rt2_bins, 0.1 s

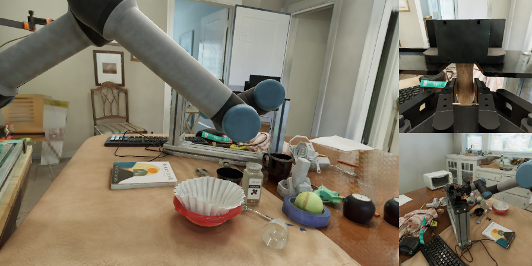R 858 200 221, 32 92 -22, 94 -33 -1, 26. Camera 478 -619 312, 21 95 -22, 98 -20 8

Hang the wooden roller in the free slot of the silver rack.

0 128 128 128 128 128 128 242
